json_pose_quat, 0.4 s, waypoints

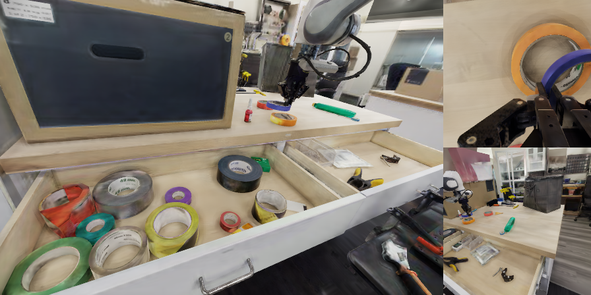R 661 86 67, 5 -1 -100, 15 99 0, 10. Camera 119 663 240, 77 -42 -47, -43 -90 10
{"arm": {"position": [0.661, 0.086, 0.067], "rotation": [0.026, 0.077, 0.997, -0.002], "gripper": 0.010}}

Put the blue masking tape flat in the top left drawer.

{"arm": {"position": [0.546, 0.220, 0.088], "rotation": [0.027, 0.077, 0.997, -0.002], "gripper": 0.000}}
